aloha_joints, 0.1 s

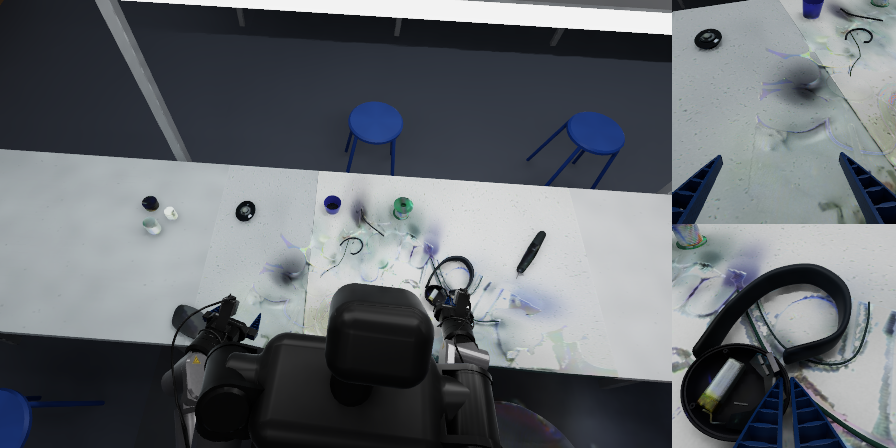R joints 13 -14 -5 -98 160 -24 83, 385 -338 23, 80 -6 -60, -8 -100 0, 6. L joints 43 12 21 -128 -106 -46 -33, 245 319 129, 79 -21 -57, -25 -97 0, 101. Camera -90 28 1309, 49 3 -87, 10 -99 2
[0.757, 0.208, 0.360, -2.236, -1.850, -0.797, -0.574, 1.00, 0.225, -0.243, -0.095, -1.714, 2.793, -0.426, 1.454, 0.06]

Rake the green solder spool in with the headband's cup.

[0.757, 0.208, 0.360, -2.236, -1.850, -0.797, -0.574, 1.00, 0.228, -0.241, -0.096, -1.721, 2.792, -0.428, 1.454, 0.00]
